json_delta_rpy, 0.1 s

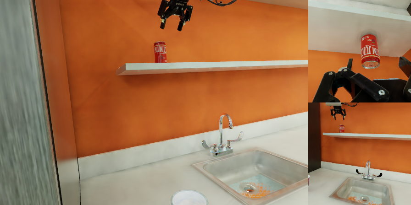R 673 89 648, 53 9 -84, -19 98 -1, 88. Camera -35 466 450, 92 -37 -13, -38 -92 -6

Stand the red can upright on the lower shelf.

{"arm": {"position": {"x": 0.4, "y": -0.2, "z": 0.1}, "rotation": {"roll": -0.1, "pitch": 0.0, "yaw": 0.0}}}
